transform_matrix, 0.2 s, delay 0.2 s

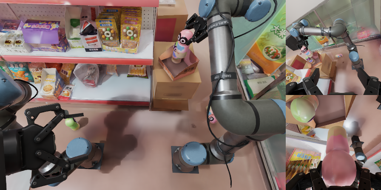R 468 -218 726, -12 63 -77, -97 -23 -3, 70. L -72 97 889, 40 -77 -50, -88 -18 -44, 88. Camera -169 -32 1239, 51 1 -86, 4 -100 1
right matrix: 0.191 -0.974 -0.123 0.468 -0.746 -0.225 0.627 -0.218 -0.638 -0.028 -0.769 0.726; gripper: 0.070
left matrix: -0.250 -0.881 0.401 -0.072 -0.615 -0.175 -0.769 0.097 0.748 -0.439 -0.498 0.889; gripper: 0.088

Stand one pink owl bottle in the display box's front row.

right matrix: 0.194 -0.973 -0.123 0.477 -0.745 -0.227 0.627 -0.223 -0.638 -0.030 -0.769 0.675; gripper: 0.030
left matrix: -0.251 -0.881 0.401 -0.072 -0.616 -0.174 -0.768 0.097 0.747 -0.440 -0.499 0.889
